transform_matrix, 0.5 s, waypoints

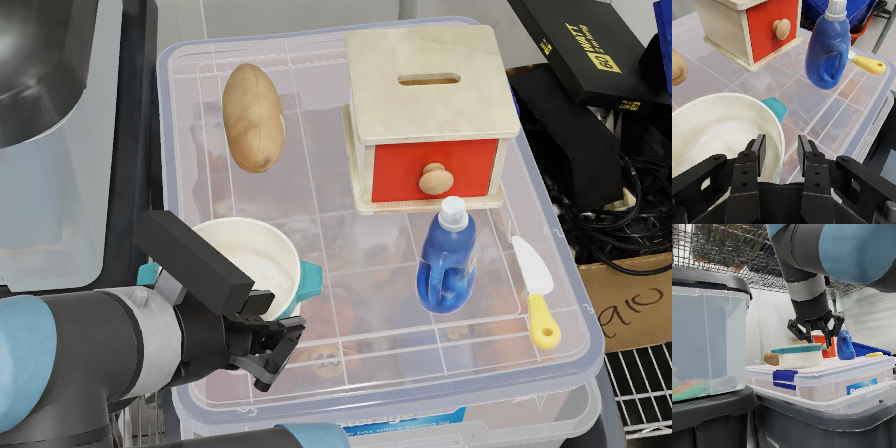R 594 30 316, 50 -56 -66, -74 -67 0, 30. Camera 152 11 999, 62 -5 -79, -7 -100 0
matrix: 0.440 -0.745 0.501 0.594 -0.489 -0.667 -0.562 0.030 0.753 0.003 -0.658 0.316; gripper: 0.030

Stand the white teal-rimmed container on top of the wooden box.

matrix: 0.443 -0.745 0.498 0.594 -0.489 -0.667 -0.563 0.031 0.752 0.006 -0.660 0.315; gripper: 0.000
